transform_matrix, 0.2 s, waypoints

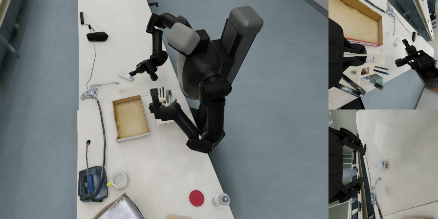R 364 -399 137, 54 -57 -62, 73 68 0, 92. L 273 -15 158, -3 -71 -70, -100 4 -1, 3. Camera 379 680 1208, -13 -51 -85, -97 26 0
right matrix: -0.422 0.729 0.539 0.364 0.448 0.685 -0.575 -0.399 -0.788 -0.001 -0.615 0.137; gripper: 0.092
left matrix: -0.032 -0.999 -0.025 0.273 -0.703 0.041 -0.710 -0.015 0.710 -0.005 -0.704 0.158; gripper: 0.003

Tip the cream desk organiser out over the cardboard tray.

right matrix: -0.422 0.729 0.540 0.364 0.449 0.685 -0.574 -0.398 -0.788 0.000 -0.616 0.136
left matrix: -0.039 -0.999 -0.037 0.270 -0.697 0.054 -0.715 -0.017 0.716 -0.002 -0.698 0.160; gripper: 0.000
